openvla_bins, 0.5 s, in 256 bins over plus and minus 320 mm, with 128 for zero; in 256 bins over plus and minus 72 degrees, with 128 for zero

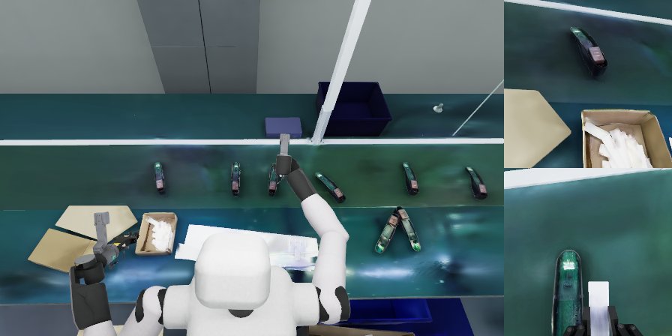R 146 2 1387, 9 8 99, 99 11 -9, 18. L -485 269 1183, 14 -20 97, 98 -8 -16, 25. Camera 1258, 2 -55 -83

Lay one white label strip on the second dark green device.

115 132 133 115 122 126 52 128 128 128 128 128 128 94
